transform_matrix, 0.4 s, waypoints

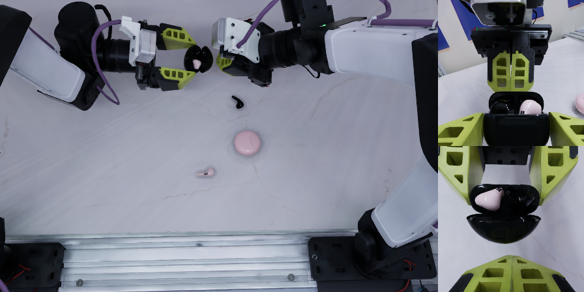R 338 -67 100, 24 79 -57, 95 -7 30, 0. L 331 -11 117, -6 -100 -2, -96 6 -27, 50. Camera -98 -51 706, 41 -1 -91, -2 -100 0
right matrix: -0.197 0.952 0.236 0.338 0.613 -0.068 0.787 -0.067 0.765 0.300 -0.570 0.100; gripper: 0.000
left matrix: -0.271 -0.961 -0.059 0.331 -0.003 0.063 -0.998 -0.011 0.962 -0.271 -0.020 0.117; gripper: 0.050

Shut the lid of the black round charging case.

right matrix: -0.194 0.958 0.212 0.333 0.590 -0.058 0.806 -0.064 0.784 0.281 -0.553 0.100
left gripper: 0.008
